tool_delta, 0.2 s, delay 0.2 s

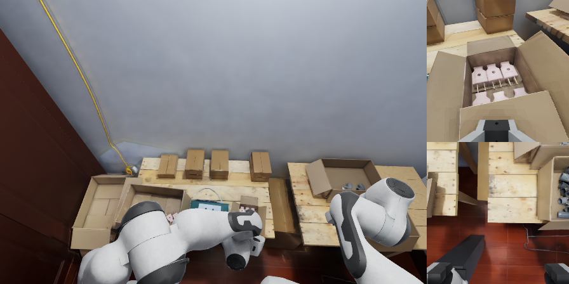R 501 809 274, -2 100 0, 100 2 -3, 78. L 148 1069 334, 24 73 64, 93 2 -37, 0. Camera 1140, 0 77 64, 100 0 0

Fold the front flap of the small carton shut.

R500500500500500500500 L504508514497503499500
